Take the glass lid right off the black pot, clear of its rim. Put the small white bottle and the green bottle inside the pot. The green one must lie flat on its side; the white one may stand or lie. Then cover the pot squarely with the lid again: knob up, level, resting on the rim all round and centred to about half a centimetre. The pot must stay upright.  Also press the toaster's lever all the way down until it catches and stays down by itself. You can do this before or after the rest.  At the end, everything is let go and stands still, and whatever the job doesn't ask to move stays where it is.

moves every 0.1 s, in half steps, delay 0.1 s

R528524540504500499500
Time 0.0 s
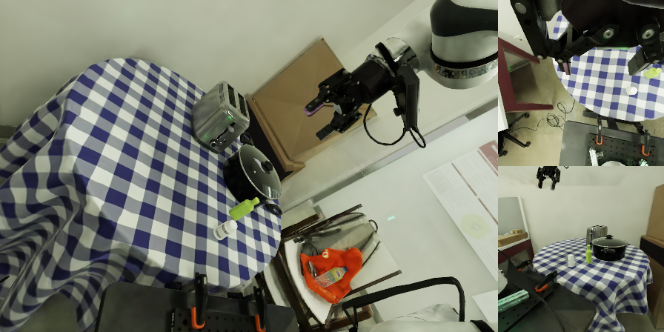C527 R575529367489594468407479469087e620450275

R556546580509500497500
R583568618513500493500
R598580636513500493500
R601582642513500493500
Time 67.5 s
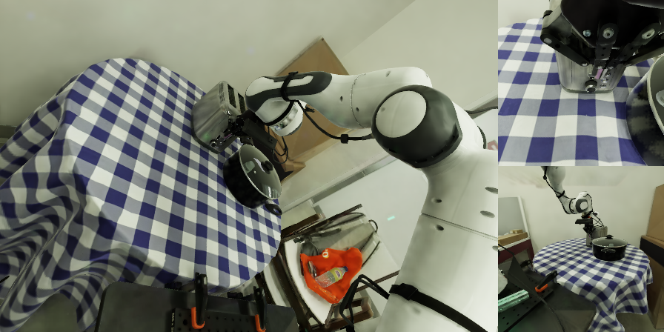C527 R586611454501598520401504484000e593488339

R493554516499500507500
R491554517499500507500
R491556517
R500500500500500500500
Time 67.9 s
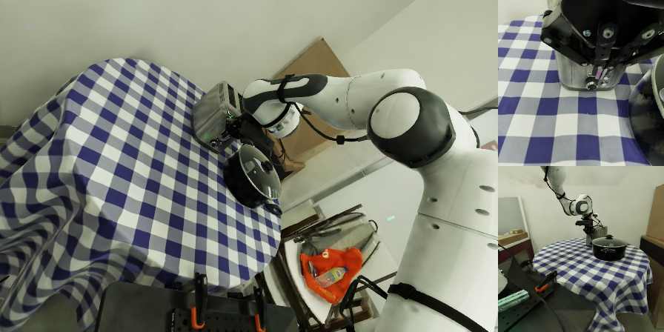C527 R586613454501598520401504484000e593489340

R500500500
hold
hold
R501456490500500500517
R503412480500500500517
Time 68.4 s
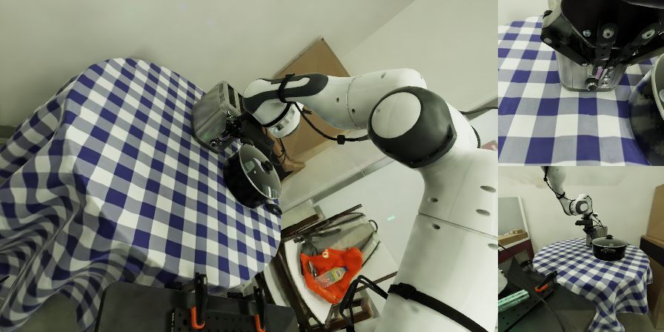C527 R585613454500598520401504484002e593488340

R503390469500500500532
R505388456497502500522
R507402445494502500533
R510416439493502501524
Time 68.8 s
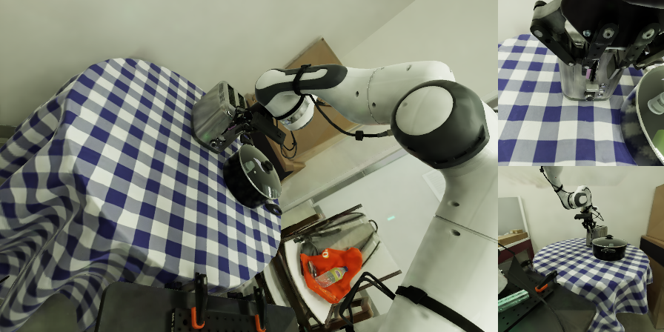C527 R585599453501597523401505483034e594481334

R512426438493502501533
R512428438493502501524
R512428441494502500531
R510430442496502501521
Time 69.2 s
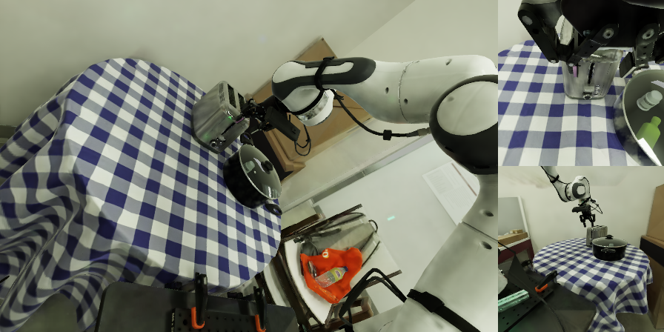C527 R587586446501597522401504484075e596471326

R506450455496502501513
R504470468
R504488479
R504496487
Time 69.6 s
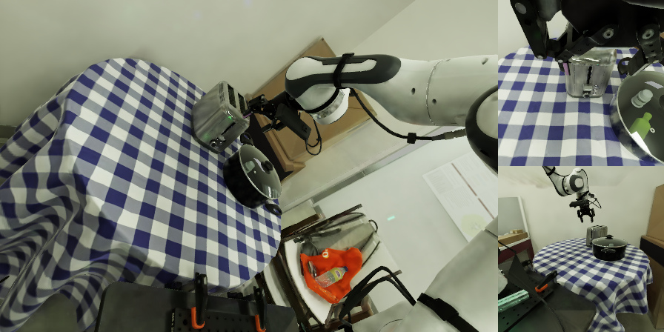C527 R587580442500597522401504484087e599466320

R503498492
R503498494
R501496496
R501496499
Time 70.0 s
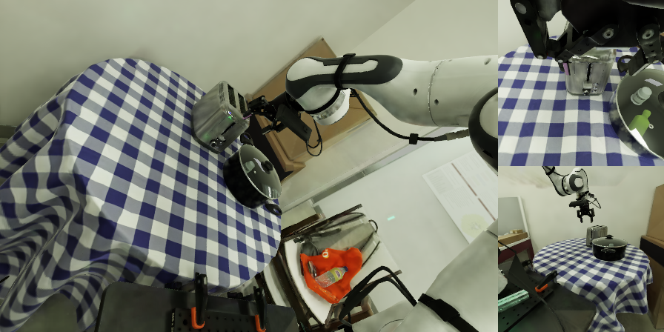C527 R587581441500598521401504484087e599466320

R500494500
R500496503
hold
hold
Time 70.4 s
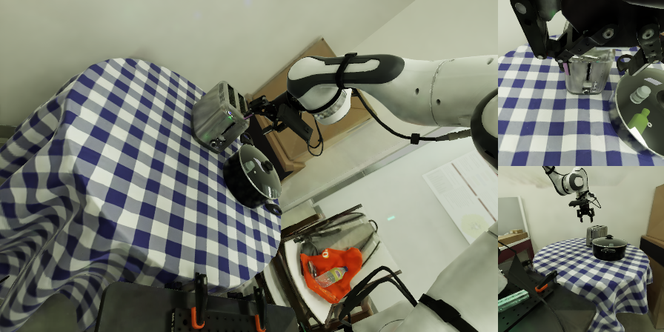C527 R588580440500598520401504484087e599466319

hold
hold
hold
hold
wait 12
